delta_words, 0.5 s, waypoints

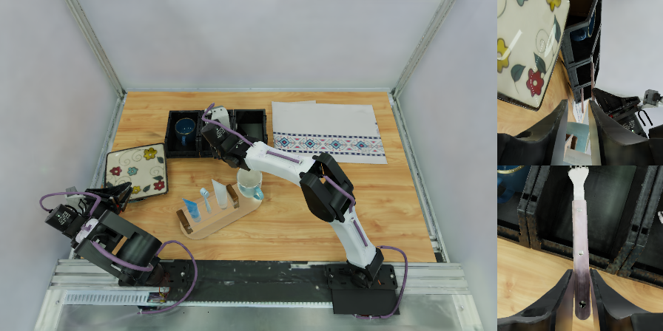R -108 840 565, -29 60 74, 94 3 34, 13. L -387 829 407, 18 27 95, 8 -96 26, 20. Camera 952, -1 86 50, 100 1 0

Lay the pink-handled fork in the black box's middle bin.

R left 1 down 42 away 12 tipnear 2 tipright 3 close 13 L right 0 tipaway 0 open 1
